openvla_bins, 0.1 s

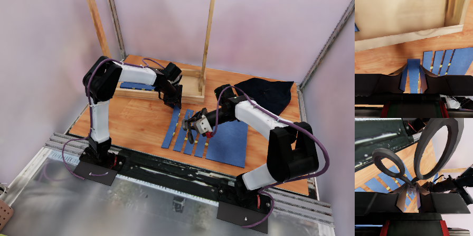R 50 28 831, -88 34 34, -42 -89 -19, 25. L -3 -62 1047, 38 30 88, 92 2 -40, 36. Camera 810, 0 -64 -77

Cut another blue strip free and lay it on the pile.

127 129 127 128 129 128 0 120 118 118 131 126 141 56
